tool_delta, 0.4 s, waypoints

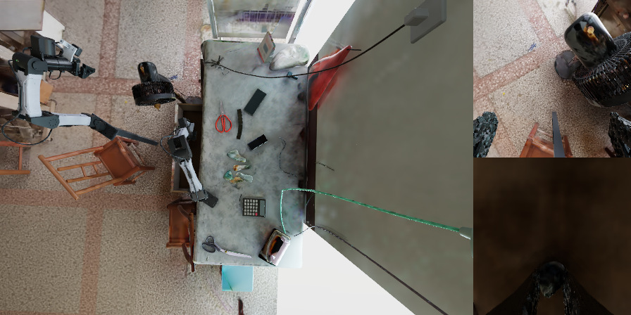R -339 1491 230, 1 100 -1, 100 -1 -3, 21. L -769 981 519, 27 88 40, 84 -2 -54, 94. Camera 1540, 0 100 5, 100 0 0

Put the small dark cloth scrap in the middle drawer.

R500500500500500500524 L500500500
